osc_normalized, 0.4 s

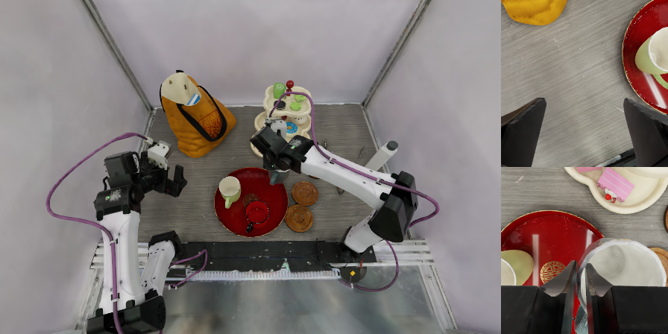R 285 -42 192, 65 7 -76, 5 -100 -5, 8. L 216 288 221, 72 -32 -61, -42 -91 -1, 86. Camera -116 16 854, 50 2 -87, -1 -100 -2

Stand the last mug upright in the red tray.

[-0.107, 0.256, -0.182, -0.004, -0.035, 0.005, 1.00, 0.000, 0.000, 0.000, 0.000, 0.000, 0.000, -1.00]
